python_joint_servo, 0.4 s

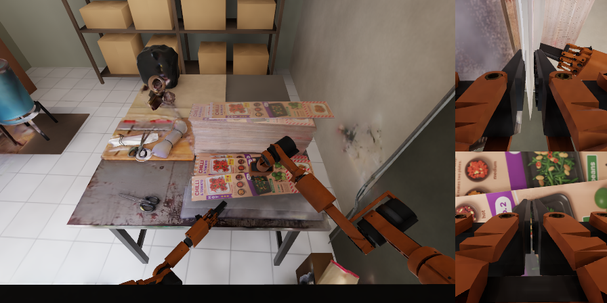R joints 147 -92 -133 -48 18 73 35, 638 -127 80, 46 -2 -89, -2 -100 1, 1. L joints -89 -92 144 -49 -21 -43 -72, 502 20 50, 77 -64 -1, 0 -1 100, 7. Torso joints 123. Base. Camera 57 2 867, 68 0 -74, 0 -100 0
right.servo_j([2.563, -1.613, -2.318, -0.831, 0.311, 1.272, 0.613])
right.gripper.move(0.001)
left.servo_j([-1.547, -1.598, 2.509, -0.852, -0.367, -0.742, -1.254])
left.gripper.move(0.007)
torso.move(0.123)
base.move(0.000, 0.000, 0.000)

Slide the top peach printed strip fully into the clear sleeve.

right.servo_j([2.594, -1.592, -2.255, -0.809, 0.337, 1.320, 0.539])
right.gripper.move(0.002)
left.servo_j([-1.528, -1.586, 2.504, -0.899, -0.367, -0.718, -1.237])
left.gripper.move(0.000)
